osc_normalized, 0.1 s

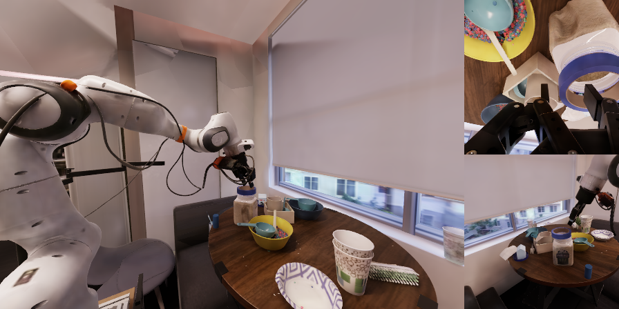R 578 127 214, 42 9 -90, -24 97 -2, 41. Camera 216 -455 401, 43 90 -7, 90 -44 -2

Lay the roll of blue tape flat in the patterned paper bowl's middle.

[-0.009, 0.083, 0.006, -0.007, 0.013, 0.012, 0.04]
